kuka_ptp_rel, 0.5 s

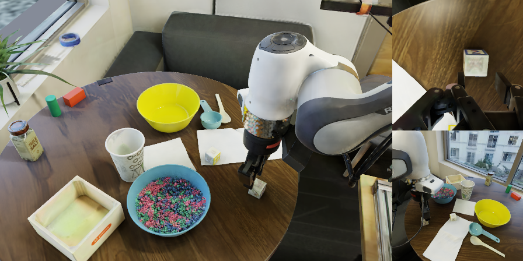R joints 1 -13 5 -141 1 130 20, 452 52 51, 1 1 -100, 27 96 1, 43. Camera 438 521 651, 22 -67 -71, -95 -31 0

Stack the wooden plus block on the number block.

PTP_REL {A1 -3.48, A2 14.50, A3 -2.02, A4 17.92, A5 -1.19, A6 -3.31, A7 0.79}
GRIP(43.4)
